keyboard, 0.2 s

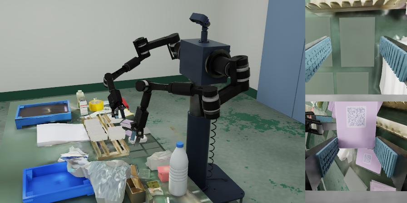R -202 774 1781, 29 61 -73, -58 72 37, 53. L -106 829 1578, -26 96 -10, -33 0 94, 69. Camera 866, 0 34 94, 100 0 0

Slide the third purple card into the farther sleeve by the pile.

R> d8 f5 w14 i5 q14 j12 x6 L> a7 r3 s5 i3 l8
